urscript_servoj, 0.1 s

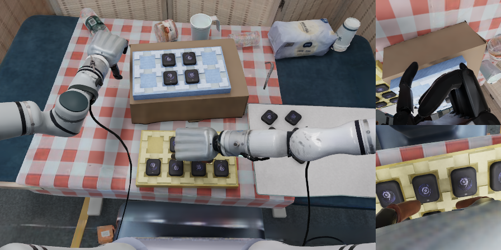R joints 50 -86 24 -104 -58 8 -92, 287 -12 75, -1 0 -100, 18 98 0, 47, tips -5 88 130, -13 126 157, -17 76 90, -33 82 79, -47 83 64. L joints -46 -91 -36 -83 27 50 77, 555 203 141, 21 -41 -89, 96 -9 27, 75, tips 30 82 134, 44 144 144, 33 86 79, 49 84 69, 60 88 52. Camera 13 15 723, 50 -2 -87, 0 -100 2
servoj([0.8679, -1.5082, 0.4134, -1.8185, -1.0085, 0.1344, -1.6132]) # right
rq_move(137) # right
set_thumb([-0.005, 0.088, 0.130]) # right
set_index([-0.013, 0.126, 0.157]) # right
set_middle([-0.017, 0.076, 0.090]) # right
set_ring([-0.033, 0.082, 0.079]) # right
set_little([-0.047, 0.083, 0.064]) # right
servoj([-0.7984, -1.5799, -0.6345, -1.4499, 0.4749, 0.8704, 1.3496]) # left
rq_move(61) # left
set_thumb([0.030, 0.082, 0.134]) # left
set_index([0.044, 0.144, 0.144]) # left
set_middle([0.033, 0.086, 0.079]) # left
set_ring([0.049, 0.084, 0.069]) # left
set_little([0.060, 0.088, 0.052]) # left

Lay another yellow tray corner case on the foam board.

servoj([0.9776, -1.5816, 0.4025, -1.7475, -0.9996, 0.1362, -1.5969]) # right
rq_move(120) # right
rq_move(63) # left
set_index([0.044, 0.145, 0.144]) # left
